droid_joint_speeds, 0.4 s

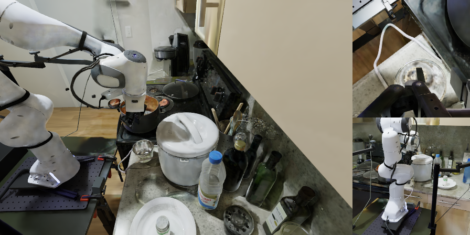R joints 11 -19 -6 -144 11 115 34, 372 82 159, -20 19 -96, 58 82 5, 36. Camera 556 -519 639, 2 80 -59, 100 -2 0

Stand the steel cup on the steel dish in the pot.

[-0.08, 0.10, -0.13, -0.09, -0.02, 0.19, -0.22, 0.59]
